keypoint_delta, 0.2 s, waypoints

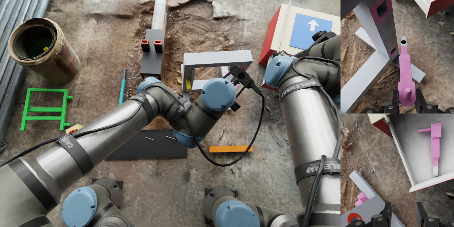R 389 629 337, -12 96 25, 72 26 -65, 35. L 187 649 254, 33 88 34, 66 4 -75, 23. Camera 831, -4 96 27, 100 4 0

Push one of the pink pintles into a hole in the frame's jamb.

R536546524529518469533498469 L556553462453500547474502501
